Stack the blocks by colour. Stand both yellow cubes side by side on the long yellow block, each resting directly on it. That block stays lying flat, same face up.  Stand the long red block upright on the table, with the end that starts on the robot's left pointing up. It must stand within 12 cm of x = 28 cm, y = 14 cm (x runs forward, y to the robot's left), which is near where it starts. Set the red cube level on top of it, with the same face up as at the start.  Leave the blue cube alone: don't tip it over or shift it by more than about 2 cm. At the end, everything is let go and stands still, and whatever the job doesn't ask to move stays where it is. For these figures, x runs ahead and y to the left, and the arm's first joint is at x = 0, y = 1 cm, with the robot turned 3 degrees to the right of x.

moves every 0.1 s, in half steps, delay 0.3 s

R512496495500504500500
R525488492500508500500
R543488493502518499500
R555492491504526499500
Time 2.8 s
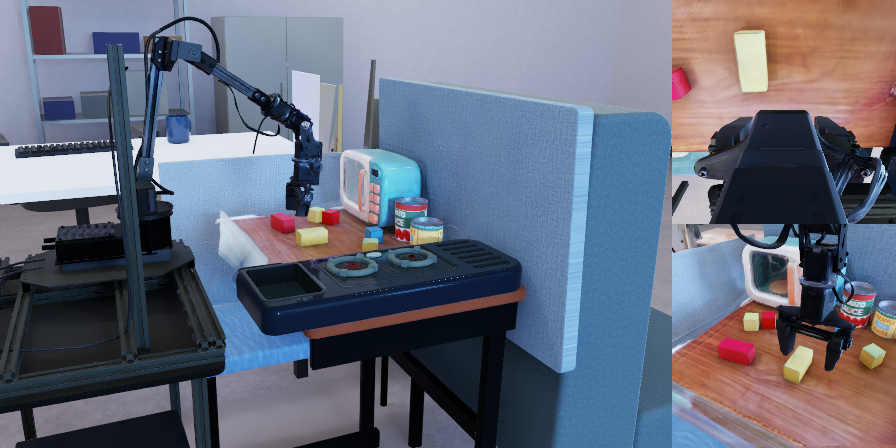C517 R480582554490599496463501593052

R565500488504532499500
R571504486503532497500
R546504490504520499500
R545508489504520499500
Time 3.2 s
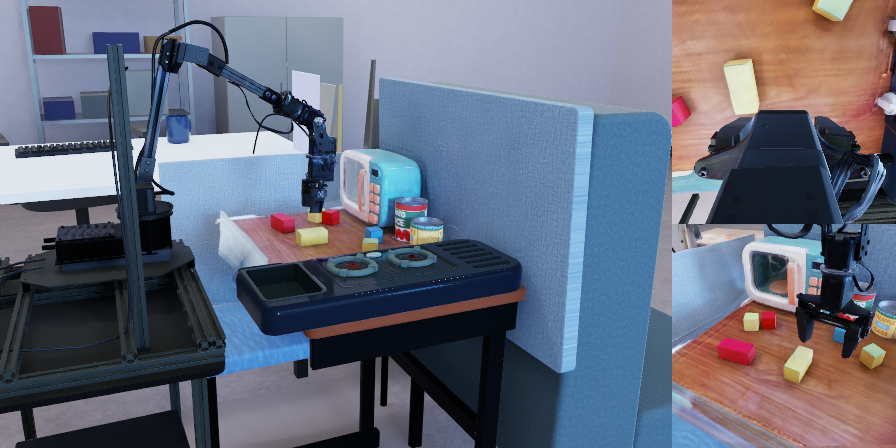C517 R489580553493600497473501596052

R558510489504526499500
R544508490503522500500
R540514488503520500500
R545514492503522497500
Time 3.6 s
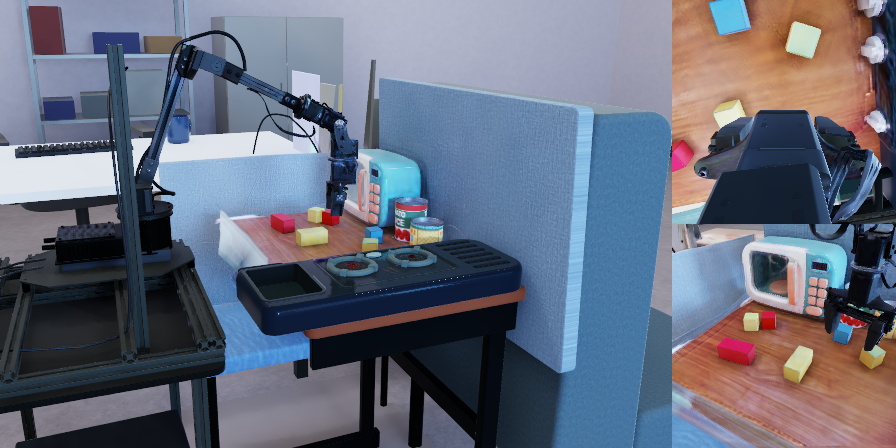C517 R500581551496600500488499599052

R546514493504520499500
R533518493503516500500
R523522494503512500500
R517520496502510499500
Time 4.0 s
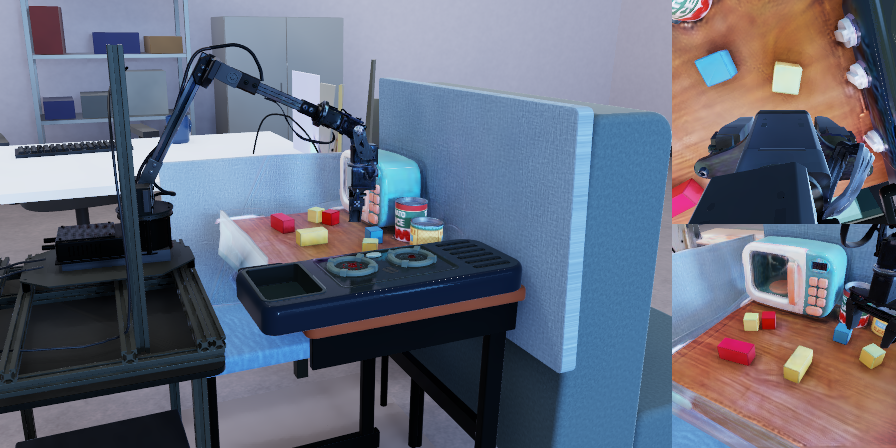C517 R509583549499600502502498600052

R516514497502510499500
R517510499503508497500
R512506498503506497500
R504508499
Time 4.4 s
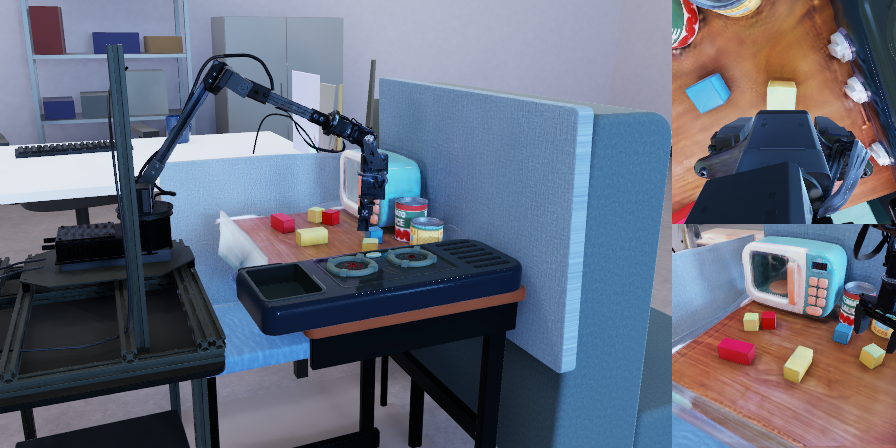C517 R513587548498600502509498600052

R500510500
R498514501501502502500
R497512500
R497510500
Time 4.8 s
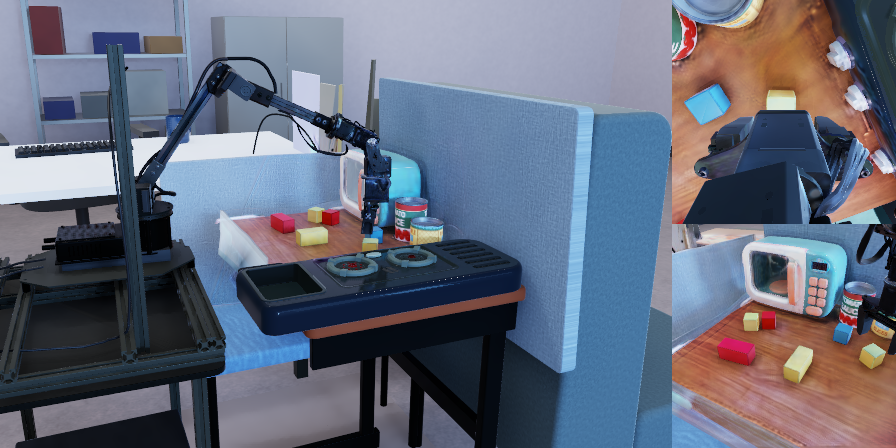C517 R515588548500600502511498599052

R498504501
hold
hold
R500512503
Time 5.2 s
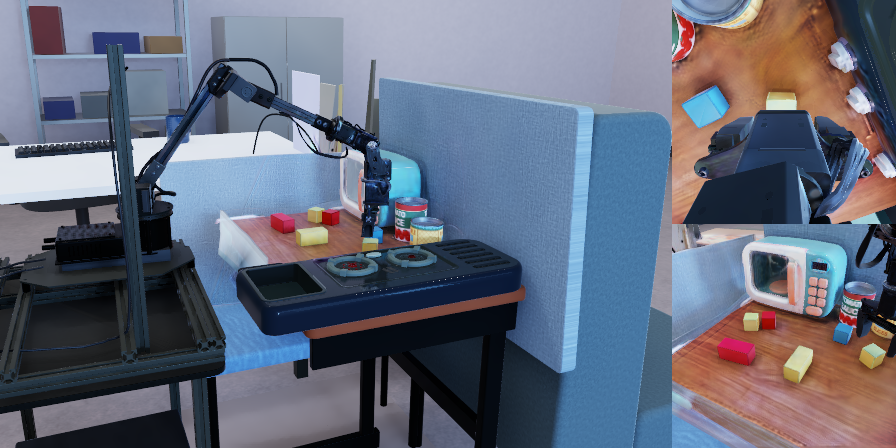C517 R515590548500600502511498599052

R500522503
R498532501
R498536501
R498532501
R498526501
R498516501501502502460
